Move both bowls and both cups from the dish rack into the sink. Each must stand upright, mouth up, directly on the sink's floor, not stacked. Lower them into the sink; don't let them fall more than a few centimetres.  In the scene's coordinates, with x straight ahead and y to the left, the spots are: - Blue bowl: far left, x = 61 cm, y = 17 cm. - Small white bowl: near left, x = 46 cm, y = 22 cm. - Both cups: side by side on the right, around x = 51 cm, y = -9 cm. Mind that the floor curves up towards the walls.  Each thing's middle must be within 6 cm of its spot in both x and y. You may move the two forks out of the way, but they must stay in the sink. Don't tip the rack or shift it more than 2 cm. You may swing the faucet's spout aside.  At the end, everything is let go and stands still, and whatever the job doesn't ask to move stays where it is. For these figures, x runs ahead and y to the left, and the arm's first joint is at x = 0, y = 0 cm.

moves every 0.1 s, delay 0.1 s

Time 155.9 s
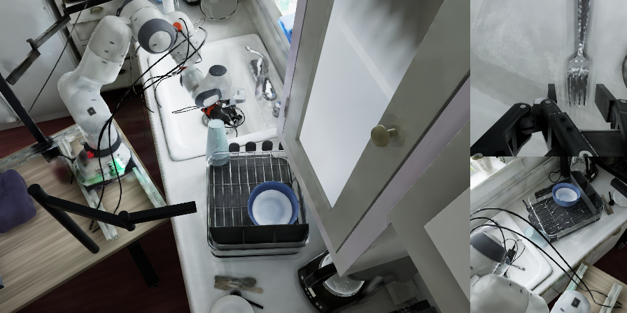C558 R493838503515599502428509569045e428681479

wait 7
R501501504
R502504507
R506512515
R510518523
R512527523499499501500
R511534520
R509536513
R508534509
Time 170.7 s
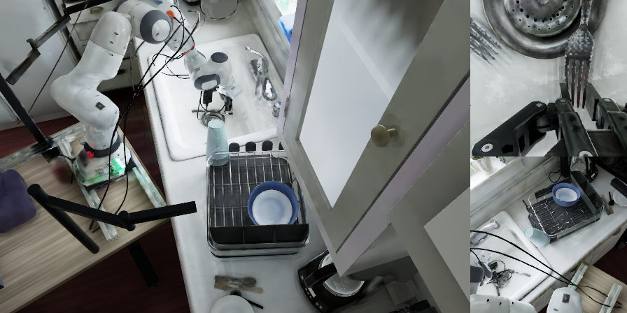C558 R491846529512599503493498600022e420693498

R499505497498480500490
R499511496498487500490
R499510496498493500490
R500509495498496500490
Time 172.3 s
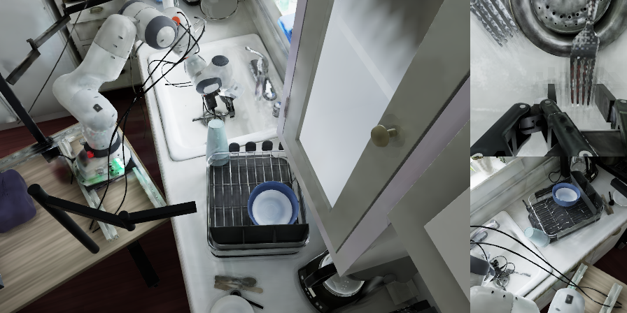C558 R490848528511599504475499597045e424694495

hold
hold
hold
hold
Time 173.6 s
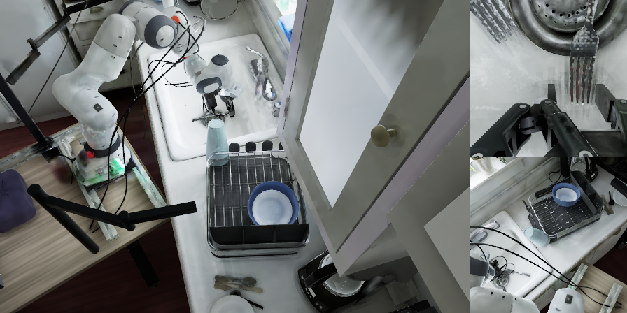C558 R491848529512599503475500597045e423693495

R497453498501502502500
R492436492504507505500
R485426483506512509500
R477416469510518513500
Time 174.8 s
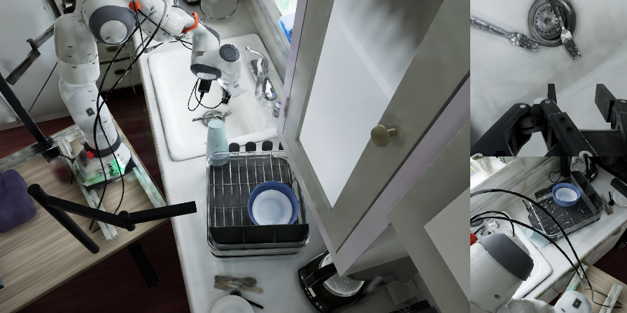C558 R486793504496595532527470591045e404655459

R471456474516509507540
R474458474516509506540
R476457475517509505532
R477458476518509504524
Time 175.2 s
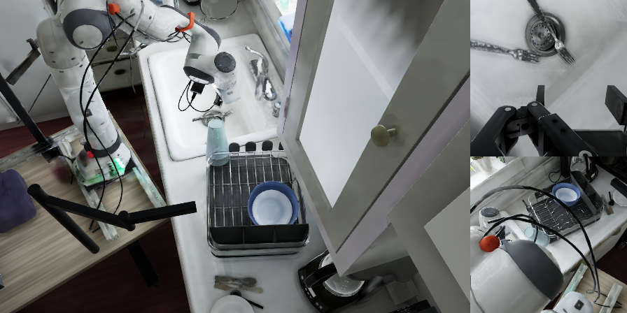C558 R482782495495590544540462583073e394650450

R477459478518509503515
R477455475521510503506
R476451472524512503500
R476443464531515503500
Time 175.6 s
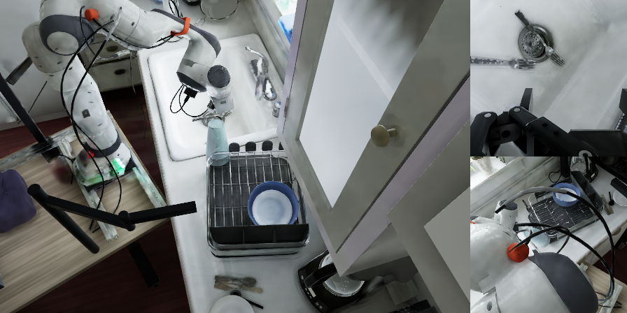C558 R478772487497582558551452571088e385648442

R476437458535518502500
R476436454540521501500
R477437453542522500500
R479444454543523500500
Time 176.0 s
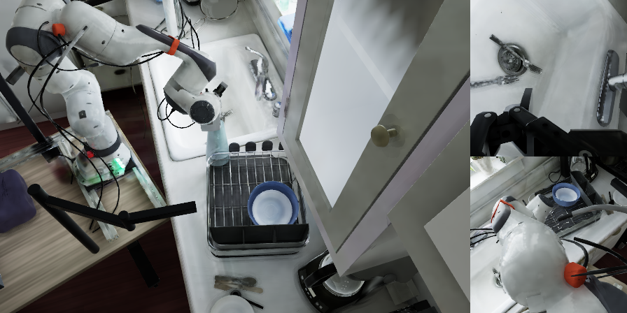C558 R473757471509558581566436539088e373647433

R483452455543524500500
R489463455542526500500
R494472453540527500500
R498485451538529501500
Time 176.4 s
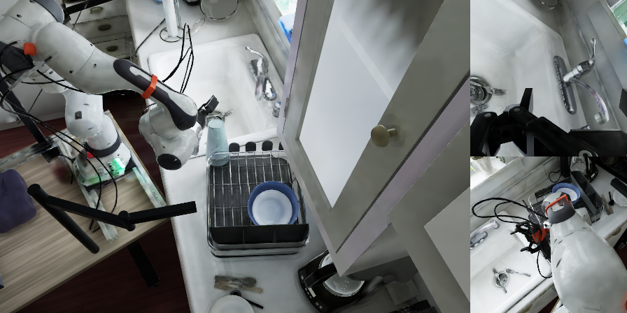C558 R469746456530523592573432493088e369648428

R501495448537531503500
R504508450533531504500
R505518453530531505500
R507530461525529507500
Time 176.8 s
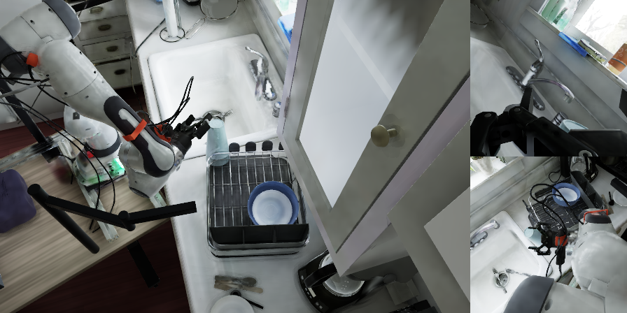C558 R468746441557494582568447450088e380649426

R507540467523528509500
R508545475519524509500
R507546481516521508500
R506538487511516505500
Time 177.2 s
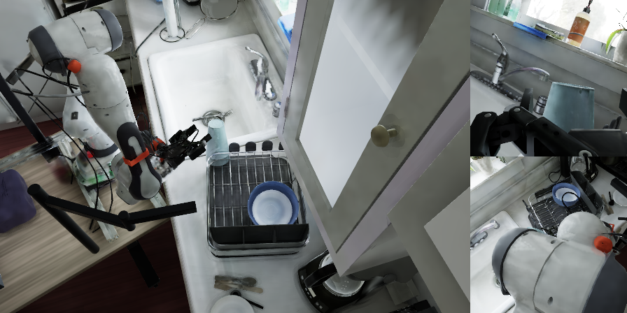C558 R470757434575486564558468425088e402654427

R505528491507513503500
R503514493504509500500
R503503493502507497500
R503495494502506496500
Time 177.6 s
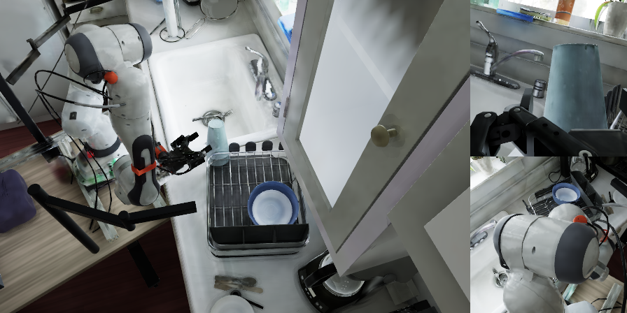C558 R470766433580488559555476420088e416661428

R504493494501506495500
R504492494501505495500
R504493495501505495500
R502495496500504496500
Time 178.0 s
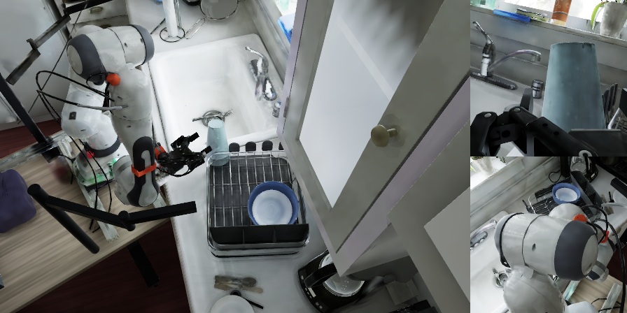C558 R470764432581485557553476419088e417662427

R501497498500503498500
hold
hold
hold
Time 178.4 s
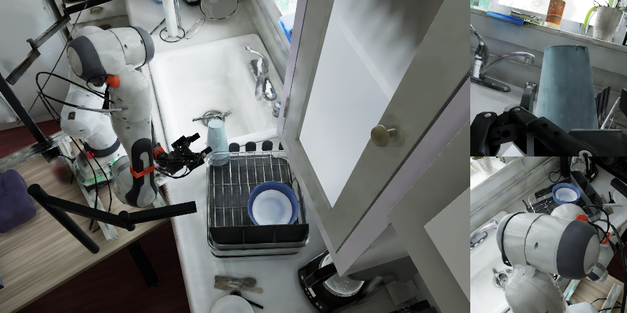C558 R471764431582484555550475417088e417662427

hold
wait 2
R506498505
R511498509
R520499516
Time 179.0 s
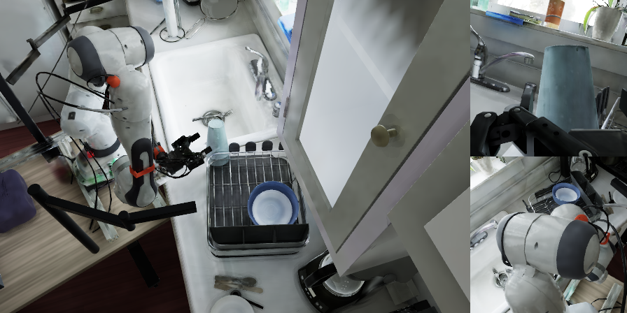C558 R472764431582483554549474417088e417662427

R527500522499499500500
R527502523
R525503521
R517503513499498503500
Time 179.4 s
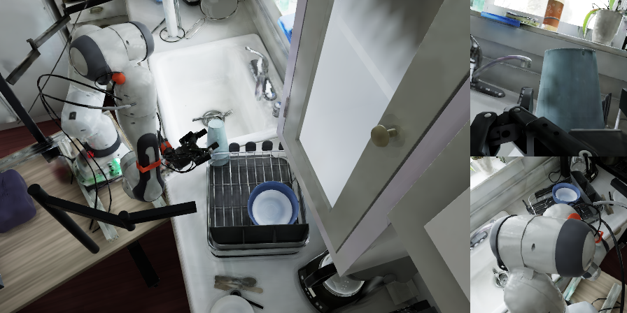C558 R478763437582481554548473417088e417661429

R511502506499499503500
R508502502500499503500
R506502501500499503500
R505502502500498503460
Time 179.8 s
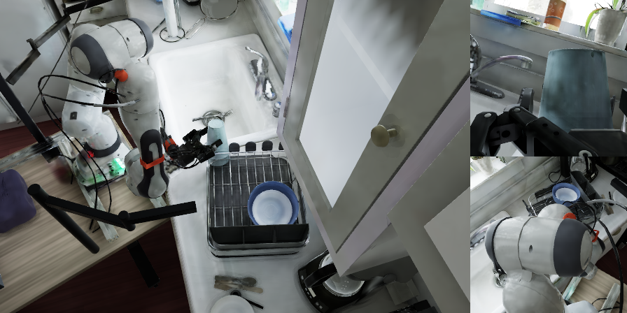C558 R480763438582482554548472417088e417661431

R505502502500498503460
R505501502500498503460
R504501501500499502460
R503500500500499501460
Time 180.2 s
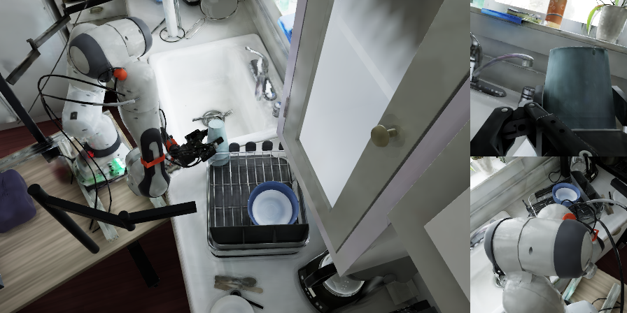C558 R481764439582484555550474417069e416660431

R501500500500500500460
R501500499500500500460
hold
hold
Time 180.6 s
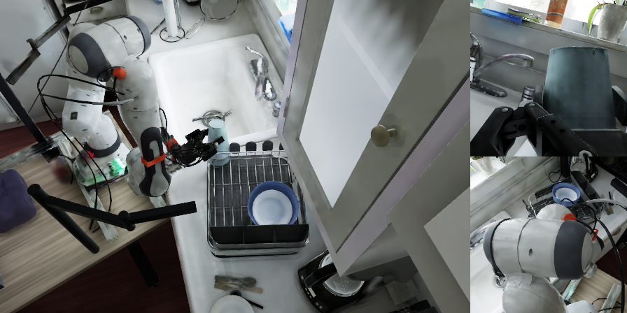C558 R481764439582484555550474417068e416660431

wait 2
R500494501
R500488503
R499473508500498500490
R498459512500496501490
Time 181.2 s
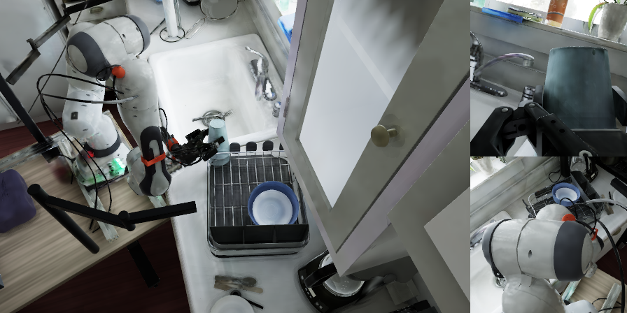C558 R482763439582485555551474418068e411658431

R495441518501491501490
R491426522501487501490
R489423522501485501490
R487427521500485501490
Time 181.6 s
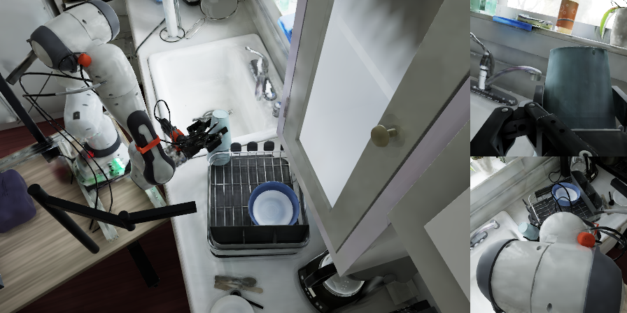C558 R484752443577489563559477423068e394651431

R488447526497483503490
R490467531493480505490
R494489543486474510490
R498504551480470514490
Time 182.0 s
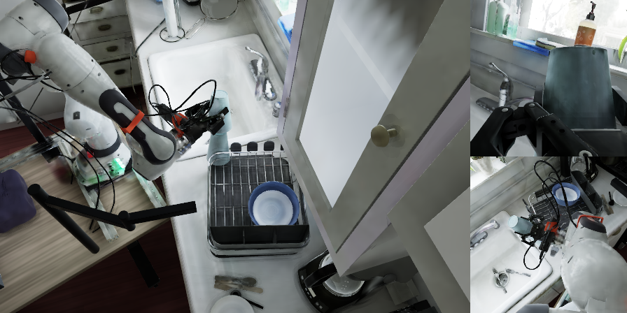C558 R483735451565494576573478436068e368648428

R501523557474468518490
R502536559470468520490
R501551554466470521490
R499563548464471522490
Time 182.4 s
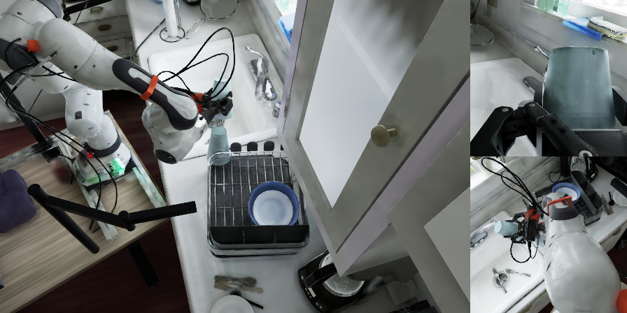C558 R485740468539525589592482465068e370648431

R498574539462474521490
R497581532460476521490
R495585526458478519490
R494587522457478518490
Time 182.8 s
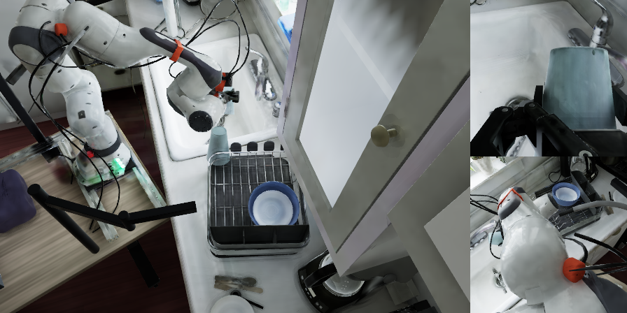C558 R484758480511562578599494491068e381648438

R493586517456480515490
R493585513455481513490
R493582509455482510490
R493578506456483507490
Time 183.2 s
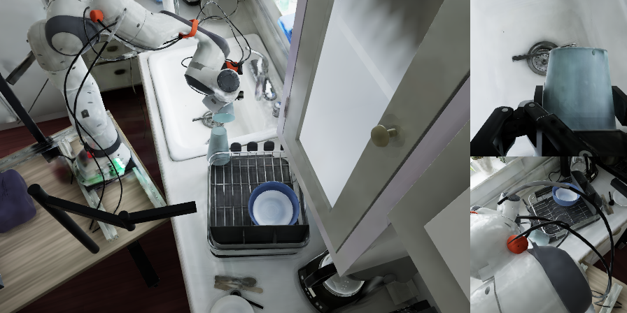C558 R483779487490589544599508507068e394650447

R495574501457484503490
R496570497457485501490
R497564492459486498490
R499559488460487497490
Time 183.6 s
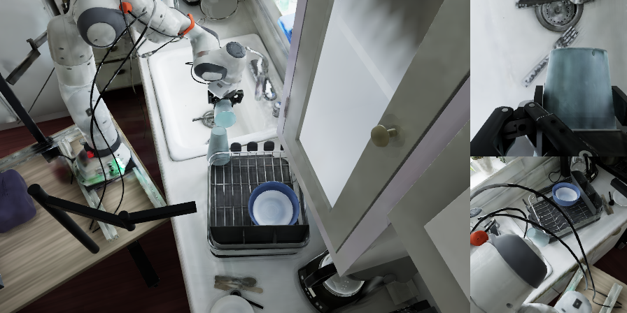C558 R481796491486599503598514514068e404656459

R502550484464489496490
R504543480467490495490
R507539475466490493490
R507536471463491492490
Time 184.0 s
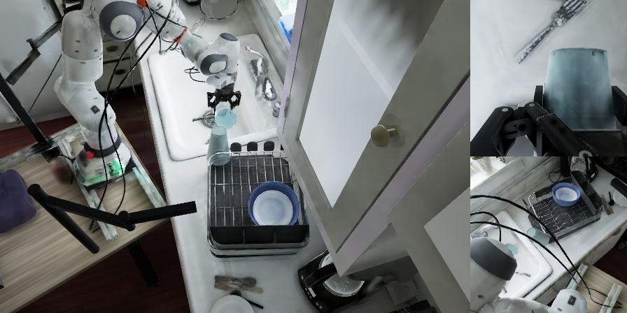C558 R481806492493597475598512517068e409662471

R510534467458492490490
R514532465454492487490
R518529463453493485490
R522525462453494484490
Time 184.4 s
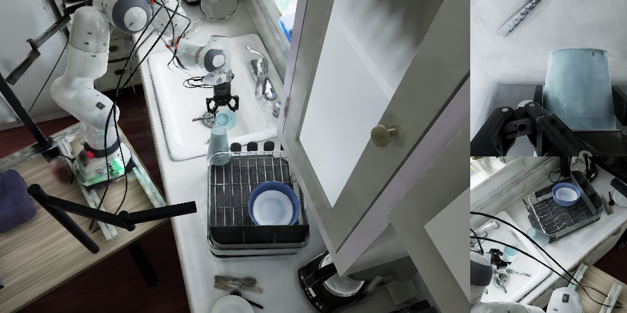C558 R482815487507580440598505519068e410673488

R523523463459495486490
R523521465464496488490
R521529466474496492490
R519537467480497496490
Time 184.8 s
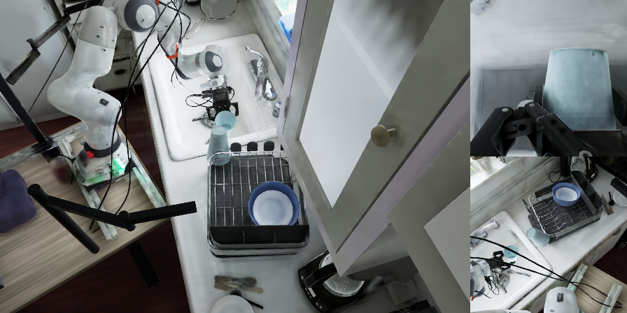C558 R485823483518557420598497520068e410689503

R515535469485497499490e508552521
R512529471488498501490e506544516
R509518475491498503490
R505510480493499504490
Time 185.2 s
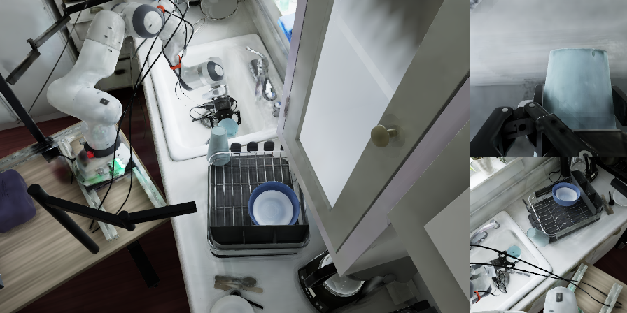C558 R488831479520551416598495521068e411700508

R502505482494499504490
R500503483494499504490
R499503482494499505490
R498503481494499505490
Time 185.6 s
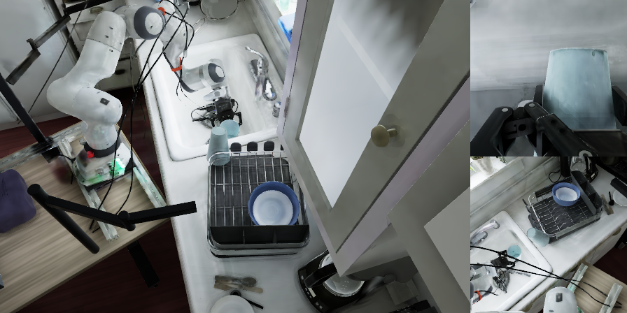C558 R490833479521550416598494521068e411703509

R498503482494499505490
R498501486495500504490
R498499491497500503490
R499497497
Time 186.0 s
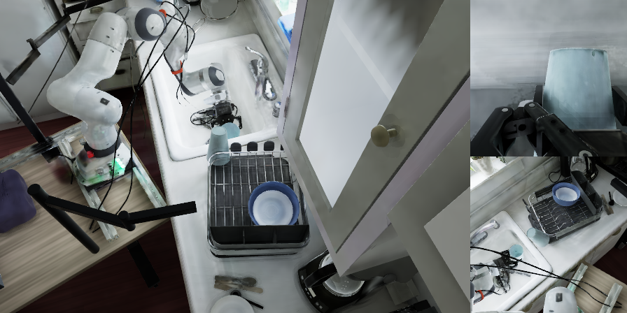C558 R489834474520547414597499522068e412705510

R499497500
R500497501
R500497502
R500498502
